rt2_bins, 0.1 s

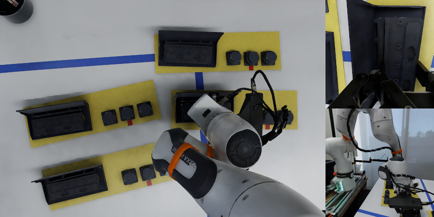R 478 -116 49, 25 -2 -97, -97 7 -25, 50. Camera 458 72 966, 5 -7 -100, -11 -99 6

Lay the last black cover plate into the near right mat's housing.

0 128 128 128 128 128 128 225
